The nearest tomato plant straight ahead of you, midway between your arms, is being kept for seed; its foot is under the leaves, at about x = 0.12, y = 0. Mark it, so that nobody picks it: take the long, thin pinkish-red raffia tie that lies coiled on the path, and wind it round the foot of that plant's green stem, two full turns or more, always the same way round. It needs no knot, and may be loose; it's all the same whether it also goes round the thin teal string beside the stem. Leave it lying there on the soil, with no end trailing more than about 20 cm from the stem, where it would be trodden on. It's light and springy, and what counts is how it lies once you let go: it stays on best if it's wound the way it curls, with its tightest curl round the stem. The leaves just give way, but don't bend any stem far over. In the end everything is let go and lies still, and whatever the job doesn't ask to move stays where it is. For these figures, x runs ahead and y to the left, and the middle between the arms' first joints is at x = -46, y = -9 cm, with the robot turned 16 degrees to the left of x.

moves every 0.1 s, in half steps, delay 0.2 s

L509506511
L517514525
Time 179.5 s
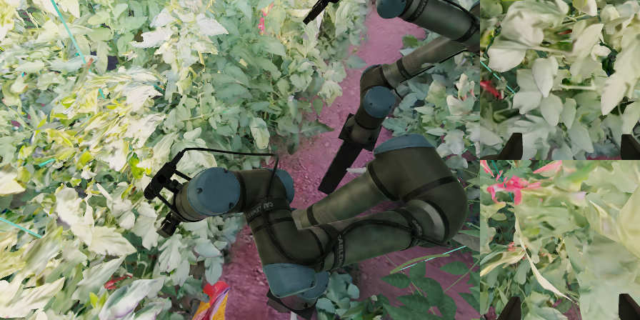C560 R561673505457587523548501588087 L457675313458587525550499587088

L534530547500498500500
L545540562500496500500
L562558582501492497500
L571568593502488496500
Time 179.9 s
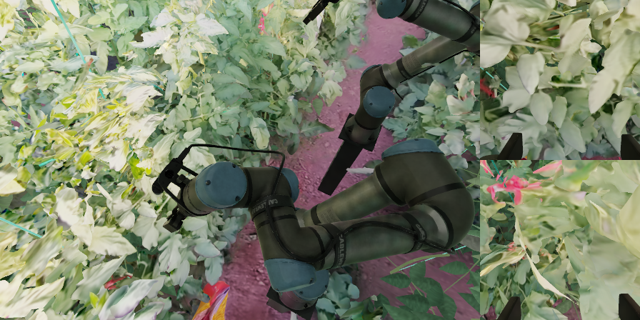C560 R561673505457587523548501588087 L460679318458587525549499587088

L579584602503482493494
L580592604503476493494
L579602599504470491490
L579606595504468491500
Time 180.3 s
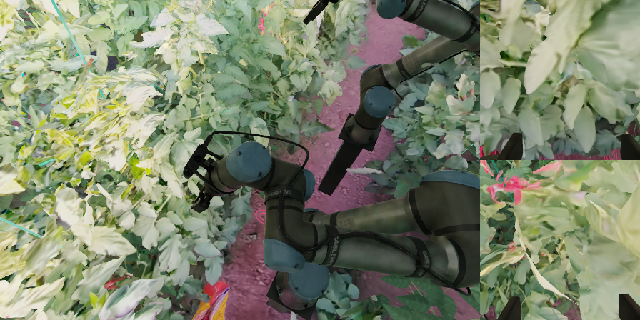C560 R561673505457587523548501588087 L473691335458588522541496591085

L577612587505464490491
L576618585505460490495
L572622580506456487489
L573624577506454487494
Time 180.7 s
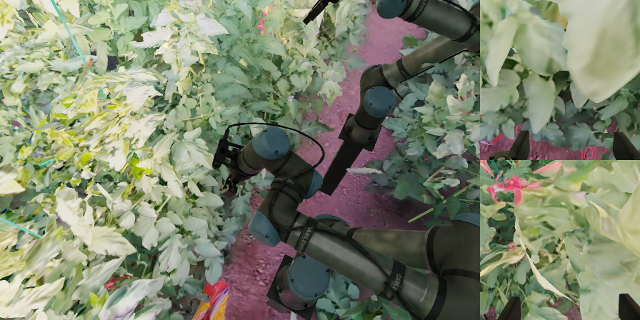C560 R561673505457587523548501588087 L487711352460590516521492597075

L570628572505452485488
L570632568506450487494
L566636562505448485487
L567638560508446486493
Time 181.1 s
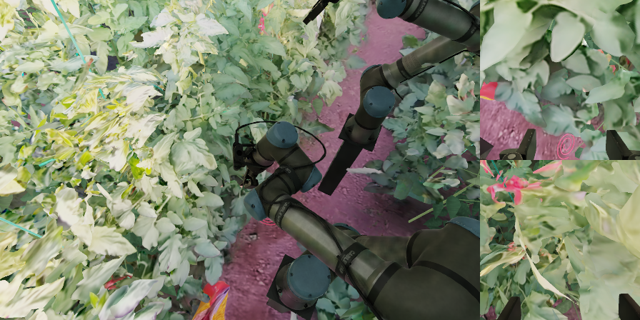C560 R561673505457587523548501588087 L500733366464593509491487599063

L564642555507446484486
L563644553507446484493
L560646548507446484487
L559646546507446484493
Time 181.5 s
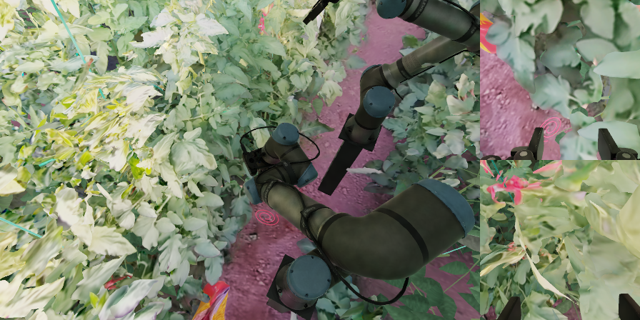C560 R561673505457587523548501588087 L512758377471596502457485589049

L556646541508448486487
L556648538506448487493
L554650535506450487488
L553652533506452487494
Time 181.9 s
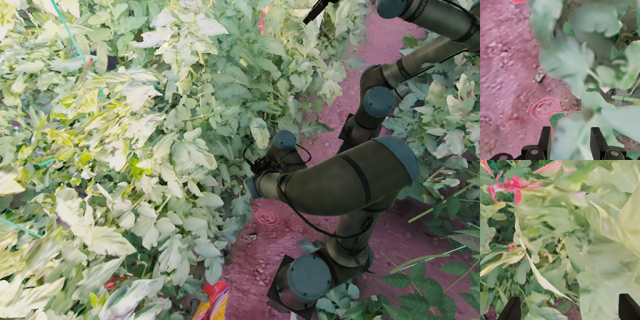C560 R561673505457587523548501588087 L523785385481598498428487569036

L548652529506454487489
L548654525506456487494
L546654521504460488490
L546656518505464490495
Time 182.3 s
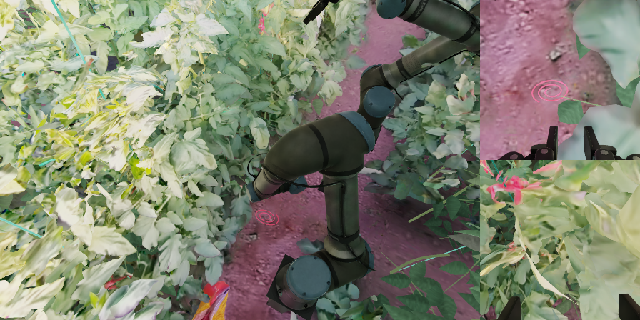C560 R561673505457587523548501588087 L532813391490599497410492543024

L543656516504468491492
L542658512505472492500
L540658508503478493495
L539660506502482496500
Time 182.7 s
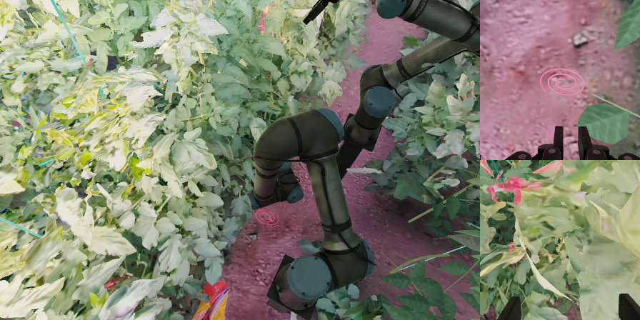C560 R561673505457587523548501588087 L540841394497600499402497522015

L537660503501488497500
L535660500501492497500
L535660495
L534660494
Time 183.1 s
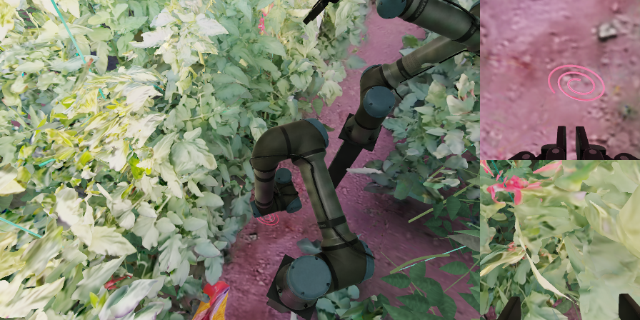C560 R561673505457587523548501588087 L547870396499600500401499511012

L531656490
L528652488
L520628487
L519610489
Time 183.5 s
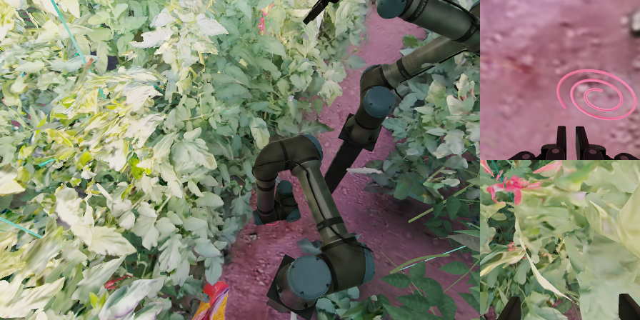C560 R561673505457587523548501588087 L553899395500600500401500510012

L513578490
L511560491
L504530495
L503514498
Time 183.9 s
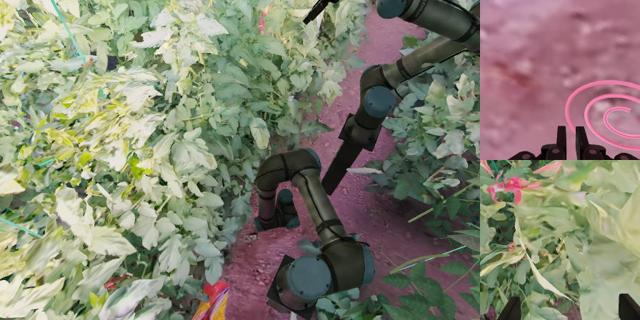C560 R561673505457587523548501588087 L556917393500600500401500510012

hold
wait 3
L499516494500502500500
L498532492500506500500
L498546492
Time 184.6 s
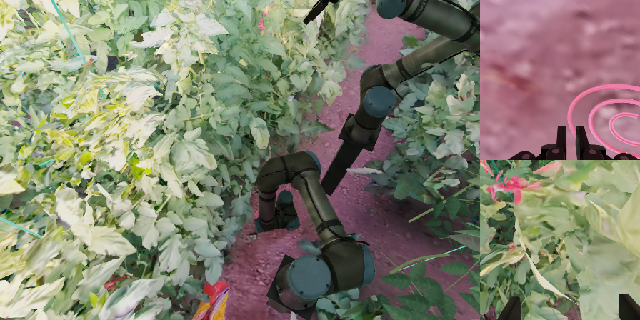C560 R561673505457587523548501588087 L556920392500600500401500510012

L498546497
L499530498
L499512498
hold
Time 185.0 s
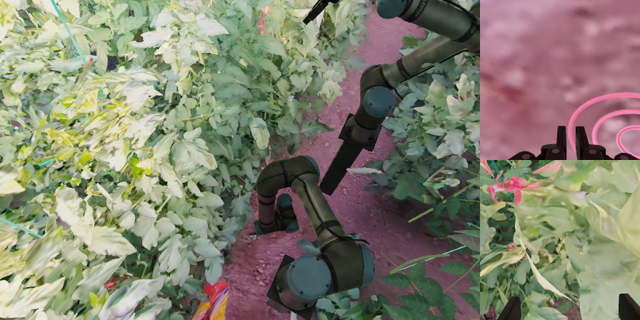C560 R561673505457587523548501588087 L556927391500600500401500513012

hold
hold
L500500500
hold
L500502500
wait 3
L499502503
L500502500
hold
L501502497
hold
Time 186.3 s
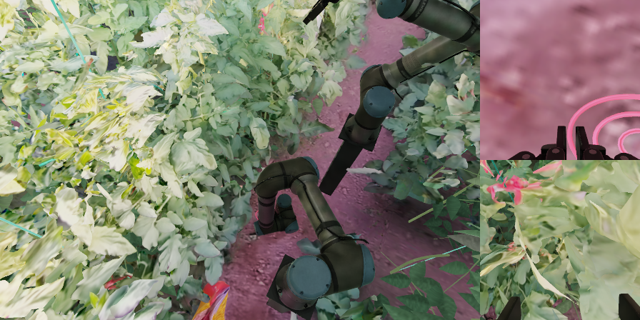C560 R561673505457587523548501588087 L556929391500600500401500513012

hold
hold
L499502503
hold
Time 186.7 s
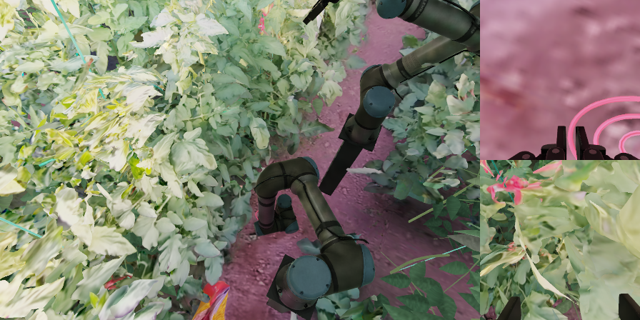C560 R561673505457587523548501588087 L556929391500600500401500513012

hold
hold
L500502500
hold
hold
L500502500
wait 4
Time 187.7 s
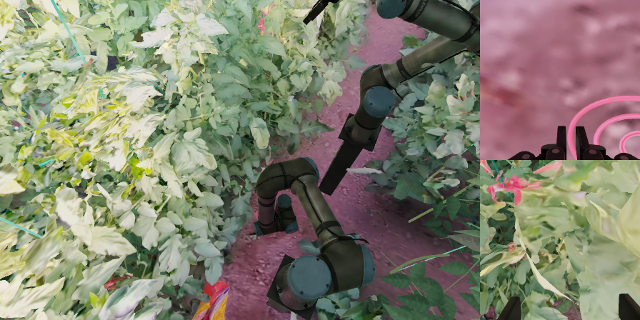C560 R561673505457587523548501588087 L556930391500600500401500513012

L500502500
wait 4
L500502500
hold
hold
hold
L500502500
hold
hold
hold
L500500500
hold
hold
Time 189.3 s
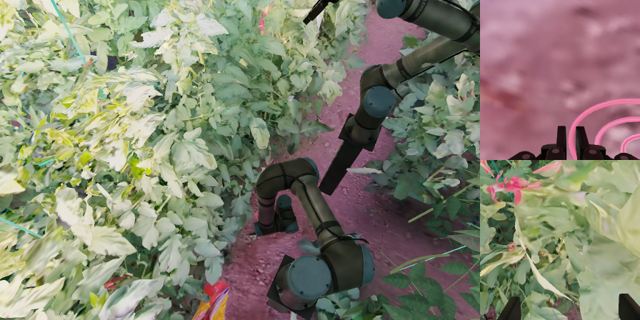C560 R561673505457587523548501588087 L556930391500600500401500513012

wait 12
L500502500
hold
hold
L500500500
L500500500
hold
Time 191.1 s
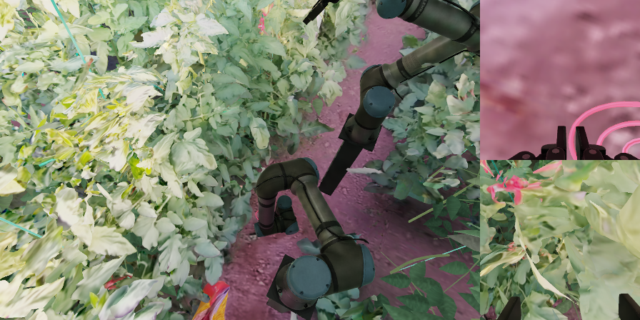C560 R561673505457587523548501588087 L556930390500600500401500513012

hold
hold
hold
hold
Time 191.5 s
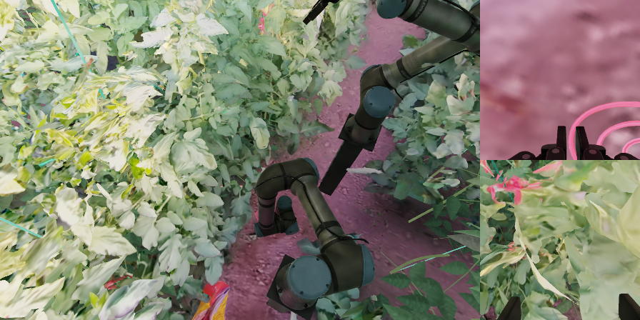C560 R561673505457587523548501588087 L556930390500600500401500513012

hold
hold
hold
hold
hold
hold
hold
hold
hold
hold
L500502500
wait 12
L500500500
hold
hold
hold
hold
hold
hold
hold
hold
hold
hold
L500498500
hold
hold
hold
hold
hold
L500498500500500500488
L500500500500500500488
L500500500500500500489
hold
hold
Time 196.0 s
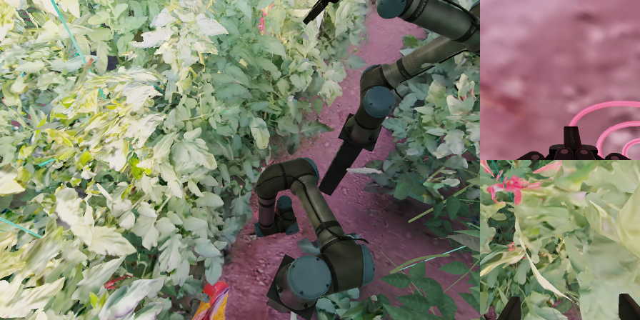C560 R561673505457587523548501588087 L556930390500600500401500513000

hold
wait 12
L500500500500500500514
L500500500500500500511
L500500500500500500510
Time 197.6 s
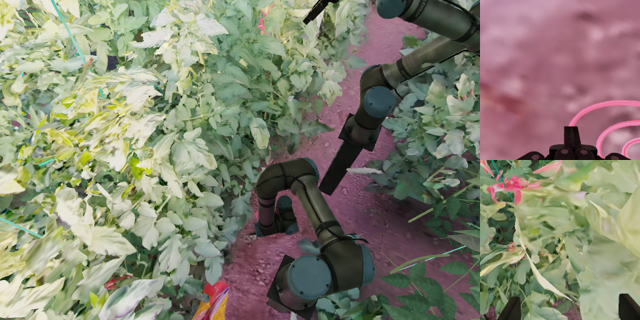C560 R561673505457587523548501588087 L556930390500600500401500513000

hold
hold
hold
hold
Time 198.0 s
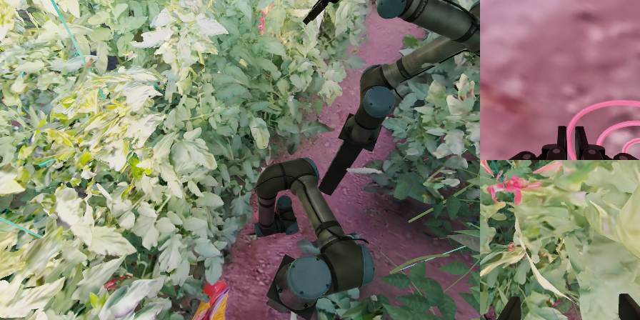C560 R561673505457587523548501588087 L556930390500600500401500513011

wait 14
L500502500
hold
hold
hold
hold
hold
L500500500500500500489
L500500500500500500489
L500500500500500500490
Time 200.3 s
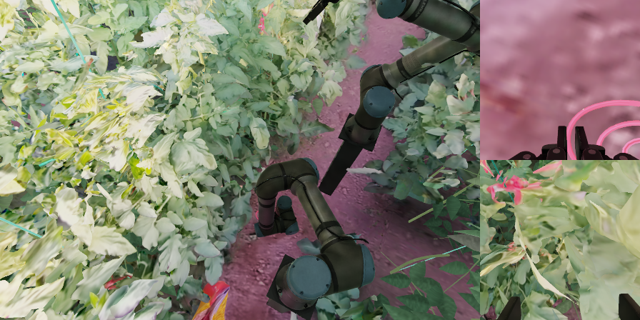C560 R561673505457587523548501588087 L556930390500600500401500513011

hold
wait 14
R492510495503494498500 L498484501
R486520492506488499500 L497470502
R470538486512476497491 L491440505
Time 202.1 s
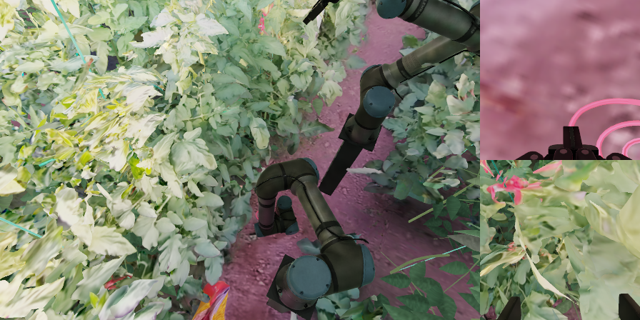C560 R561673505457587523548501588087 L556930390500600500401500513002

R462550481516470495491 L487422510500502500498
R449568470523458491482 L485400509
R442580467525452492490 L483392510500504500499
R431594460530442491480 L479378508500506500499
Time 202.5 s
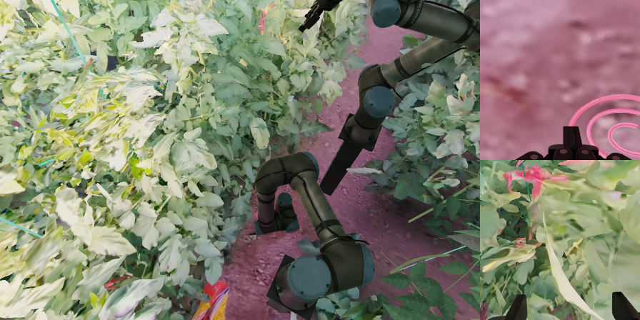C560 R556680502455587523534493594078 L555919390500600499401500513002

R426602459533438492489 L476372507500510500499
R423608451534434491480 L473364502500512500499
R425610450535434492491 L472360501500512500499
R427610446535432492485 L469356495502518499499
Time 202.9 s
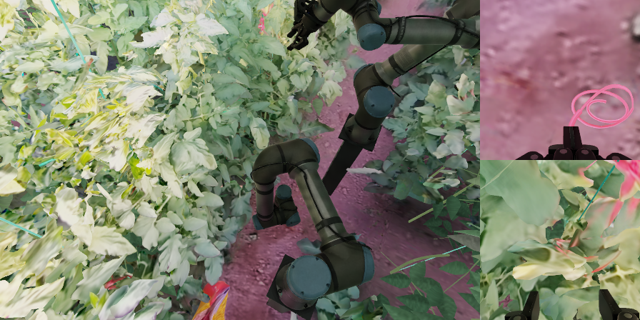C560 R544696495452585523499474596057 L551898391500600499402501518001

R430610447536432494493 L467356492502524499499
R434608442537432496489 L462354488502538496499
R436608438537432496495 L459354487501546494499
R440608433540432497495 L454354486503558493499
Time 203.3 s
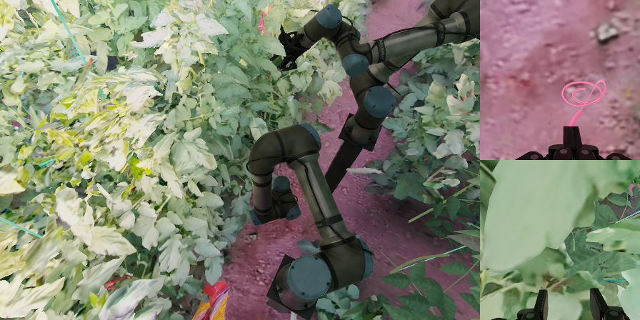C560 R530716486446582519459454579042 L546872389501600499405501530001

R442610432540434497500 L451358485503564493499
R449610428540434501500 L446368488506572494499
R452610426542432503500 L443378491509574495499
R460610424542430507500 L441398496510576496499
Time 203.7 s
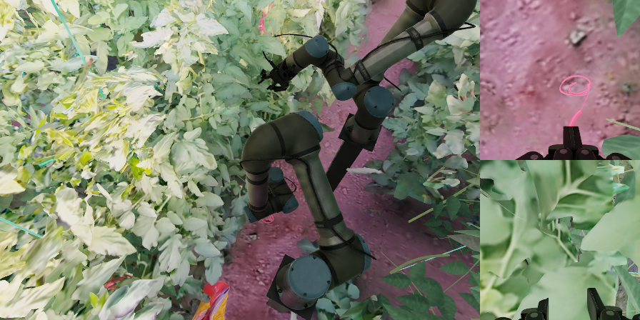C560 R519736474440578515432440541037 L538846387505600500422504563001

R462610422543432509500 L442412498511574498499
R466610422543434513500 L447430505510574501499
R468610421544434515500 L451436504513574502499
R473610425546436518500 L454446509515574505499
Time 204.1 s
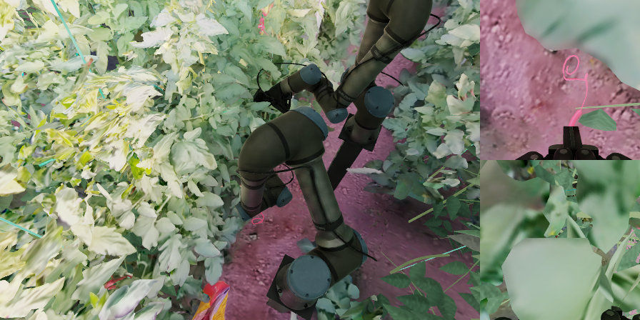C560 R511755460431572507428431493037 L527828386508600503460501592001

R475608424548436520500 L452448510515574505499
R477606425548440525500 L451456516514574508499
R479604424549442526500 L448458518512574509499
R483604426550446528500 L438470529513574511499
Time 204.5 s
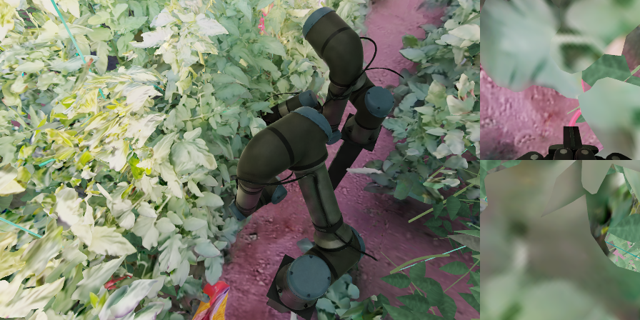C560 R506775446422562497449433446037 L519818387507599508506492600001

R483602426551448530500 L430476536515574512499
R486600431555452532500 L422486545515570512499
R487600433556454534500 L423490550513568513499
R492592441555458532500 L425494553511558514499
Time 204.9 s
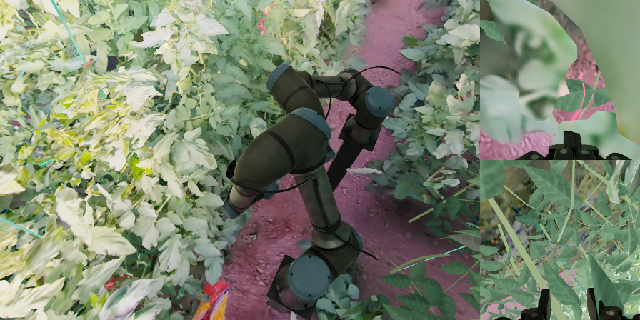C560 R502793432414550486484449415037 L507813392505599513551486585001

R495586449552462531500 L431496552511550514499
R499570461543470528500 L446498542508534509499
R499560468536476525500 L456498536507524507499
R500542477527484517500 L478500518502512503499
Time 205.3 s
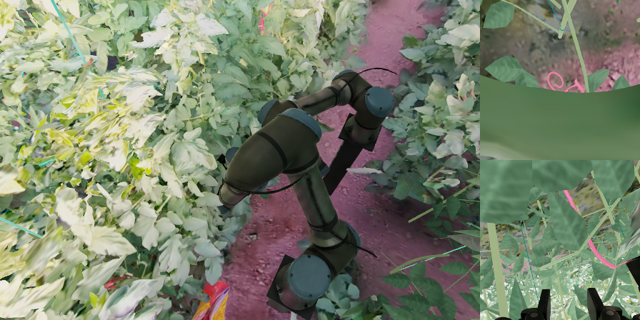C560 R501810422410538478515481403037 L494812401503598519578486560001

R500532481520488514500 L490500506
R501516490511494507500
R501508494
hold
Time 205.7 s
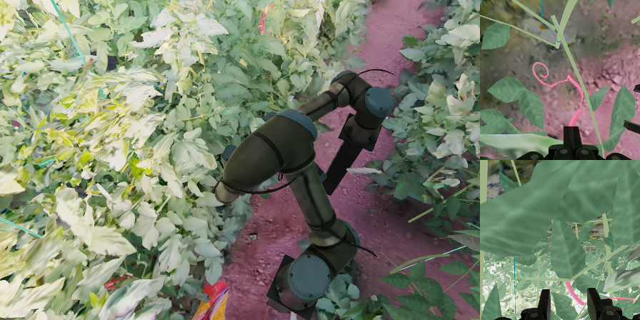C560 R501817418409531475526499404037 L490812404502598520583487554001

hold
hold
hold
hold
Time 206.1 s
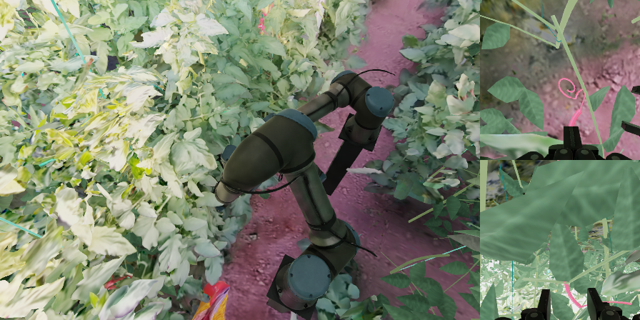C560 R501818418408531474527500404037 L490812404502598520583487554001

R486506497
R470512493
R449516486497502499500
R438516484
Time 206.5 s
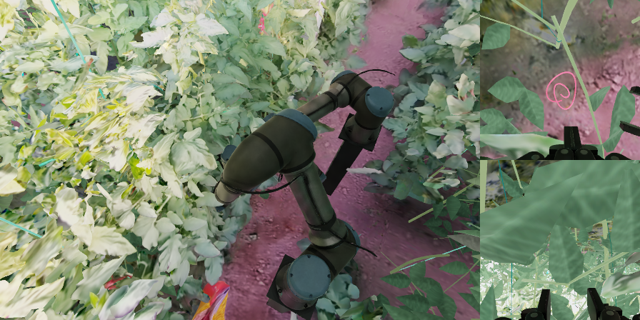C560 R500818417409531474527501404037 L490812404502598520583487554000

R441514484498502501483
R450512488498500501483
R471506492500500500465
R486500497498500501480
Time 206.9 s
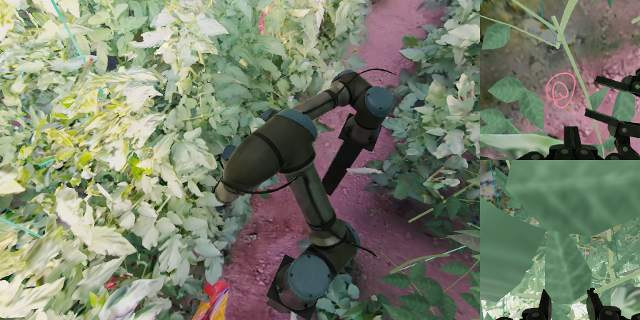C560 R490822415408531475526500404028 L490812404502598520583487554000

R497496499500500500482
R497496499
hold
R498496501
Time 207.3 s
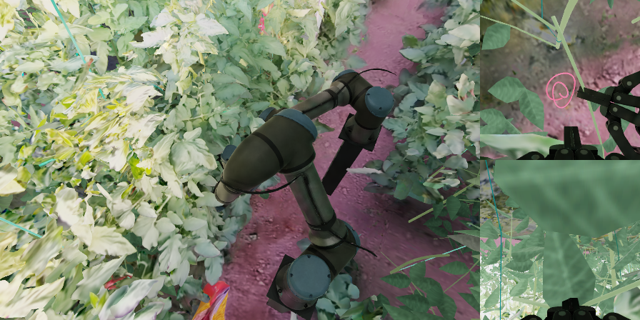C560 R488823414409532475527500404000 L490812404502598520583487554000

R498496501
hold
hold
hold
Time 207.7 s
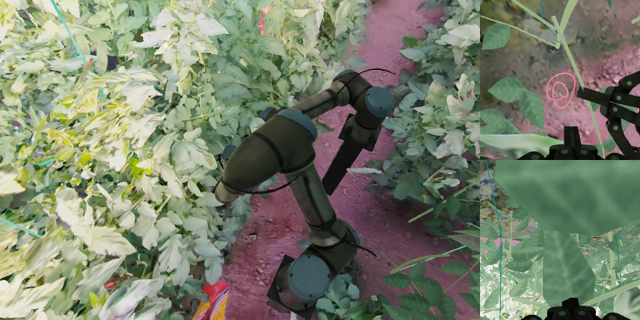C560 R487822414409532475527500404000 L490812404502598520583487554000

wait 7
R515500502503500501528 L500500500500500500514
R532500506504500500528 L500500500500500500511
R562502513511496495526 L500500500500500500510
R580506519518494491512
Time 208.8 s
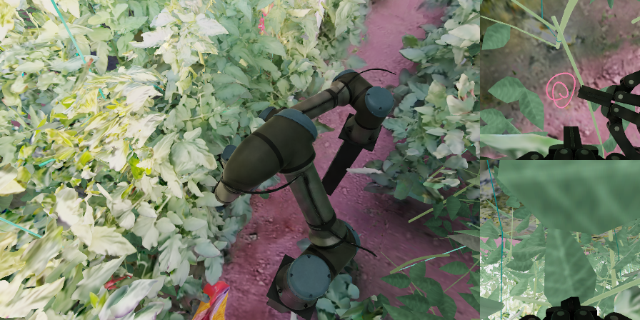C560 R489822414408532475527500404009 L490812404502598520583487554007

R600522530533488485500
R607538537542482481500
R593576541546476476500 L499516498
R572604538545472475500 L498530497
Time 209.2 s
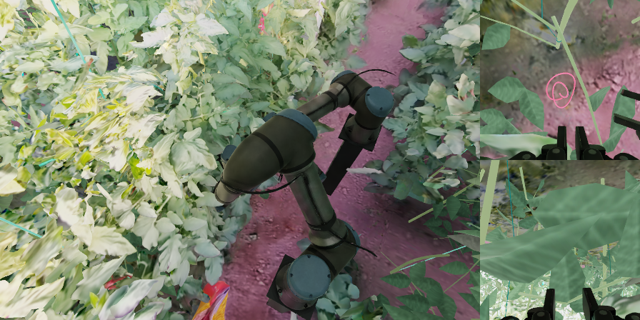C560 R503824419412541476532512406028 L490812404502598520583487554011

R547628535543470474500 L498562492500496500500
R540632534541468475500 L497580488497494499500
R530634533541464475500 L496614486494488499500
R528634534543460474500 L494630487492484498500
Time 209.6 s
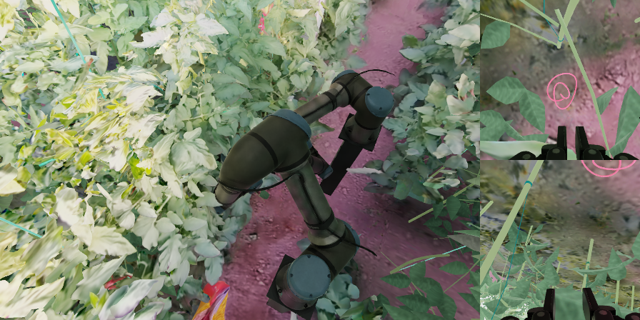C560 R516842425424561475551531420028 L490819404502598520583487555011

R516634537544456473500 L495650489490476499500
R509634537545452470500 L498654489487472498500
R497628533542450469500 L499660494485468498500
R489618528539450472500 L501660497485468498500
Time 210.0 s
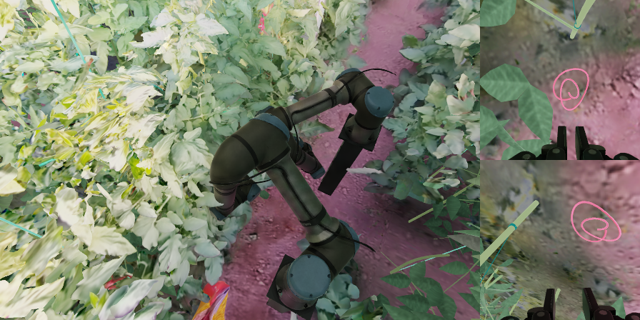C560 R520867432443579477574539446028 L488842402500599515576490564011

R483600522532456476500 L503662501485468498500
R485584521526462477500 L504660500486470497500
R488558515517472482500 L504660502489474497500
R490544511512478488500 L505660504490478499500
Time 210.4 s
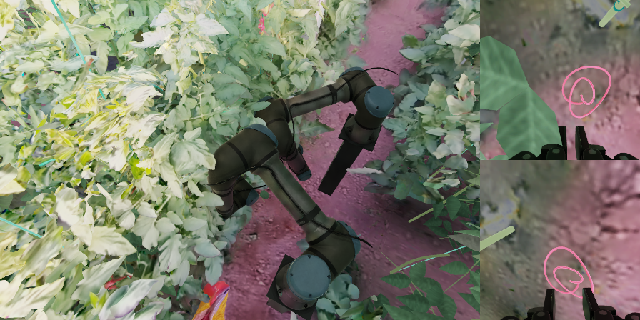C560 R518887437464592484592533480028 L488871402499600506561496579011

R495522503506488494500 L508654505493486500500
R498510501 L508648505494492499500
L508626505
L507608503
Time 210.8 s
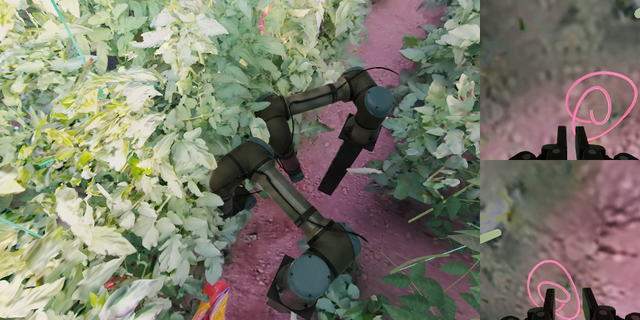C560 R517895438473595486596527494028 L488899403499600501551500586011

L507578500
L506558499
L506530499
L505514497
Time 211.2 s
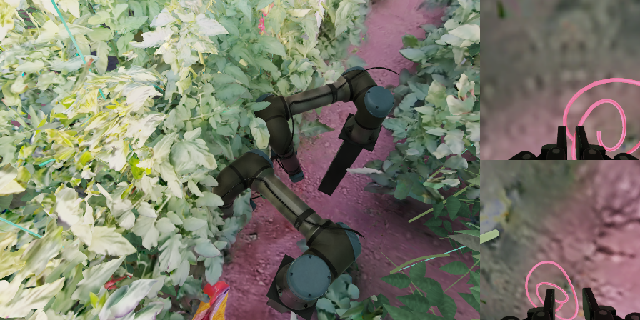C560 R517895439473595486596526494028 L488917404500600500550500586011

L505504497
L505504497
L505504497
L505502497
L503502498
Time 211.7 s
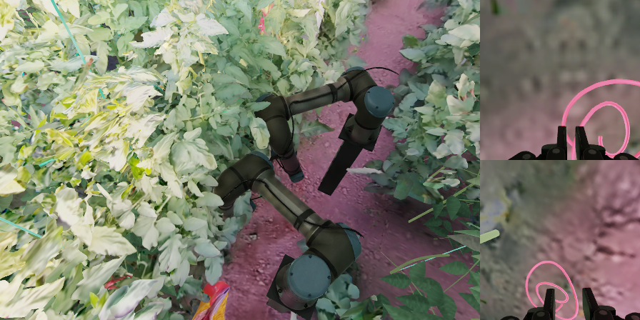C560 R517895439473595486596526494028 L489919404500600500550500586011

hold
hold
hold
hold
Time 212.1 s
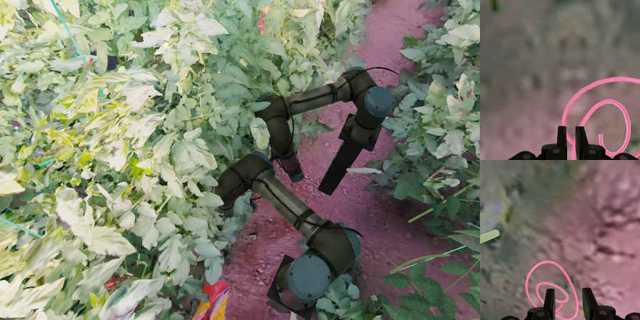C560 R517895439473595486596526494028 L489920404500600500550500586011

L500518493
L501536486502502499500
L499550487
L499550494
L499532498
L500514500
